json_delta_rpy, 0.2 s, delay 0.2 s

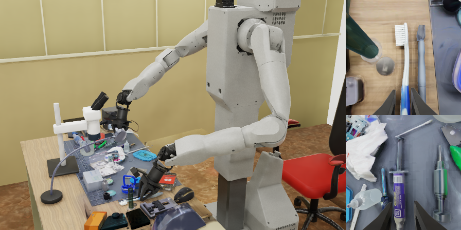R 570 -256 65, 32 39 -86, 42 -87 -24, 26. L 623 293 13, 57 0 -82, 1 -100 0, 18. Camera 1054 1679 908, -36 -87 -34, -92 38 0

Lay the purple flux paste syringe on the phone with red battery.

{"right": {"position": {"x": -1.4, "y": 0.2, "z": -1.6}, "rotation": {"roll": 0.1, "pitch": 0.1, "yaw": 0.2}, "grip": 0.28}, "left": {"position": {"x": 0.2, "y": 1.3, "z": 0.6}, "grip": 0.19}}
